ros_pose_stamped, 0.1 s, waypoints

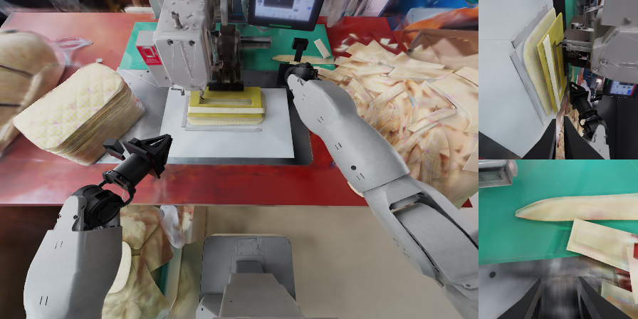R 797 -124 27, 80 -2 -60, -6 -100 -5, 31. L 468 250 108, 86 -40 -32, 31 -8 95, 7. Camera 261 54 516, 35 0 -94, 1 -100 0
right_pose: {position: {x: 0.7973, y: -0.1237, z: 0.0272}, orientation: {x: -0.895, y: 0.040, z: -0.445, w: 0.009}}
right_gripper: {position: 0.0312}
left_pose: {position: {x: 0.4676, y: 0.2498, z: 0.1083}, orientation: {x: 0.672, y: 0.454, z: 0.301, w: 0.502}}
left_gripper: {position: 0.0067}

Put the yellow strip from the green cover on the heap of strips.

right_pose: {position: {x: 0.7977, y: -0.1250, z: 0.0277}, orientation: {x: -0.894, y: 0.040, z: -0.446, w: 0.008}}
right_gripper: {position: 0.0307}
left_pose: {position: {x: 0.4676, y: 0.2499, z: 0.1102}, orientation: {x: 0.670, y: 0.453, z: 0.299, w: 0.507}}
left_gripper: {position: 0.0060}
